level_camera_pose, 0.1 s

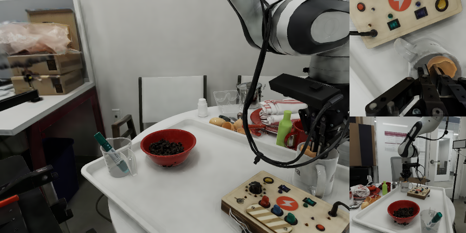R 297 300 453, -1 100 -1, -27 0 96, 6. Camera 403, -3 39 92, 100 6 0
R574575363499600499473500596006

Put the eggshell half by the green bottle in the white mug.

R576579364500600499473500596000
